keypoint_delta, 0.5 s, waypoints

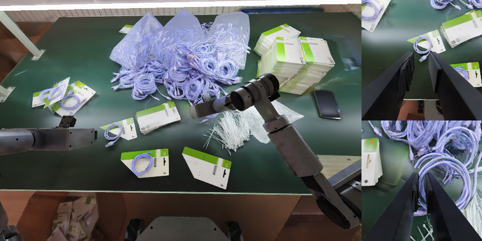R 80 509 358, -16 85 51, 96 0 29, 10. L -299 408 197, 1 88 48, 100 0 -2, 24. Camera 552, -2 86 52, 100 2 0

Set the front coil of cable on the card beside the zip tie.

R460480317510500503493500497 L500500500504500500495500500
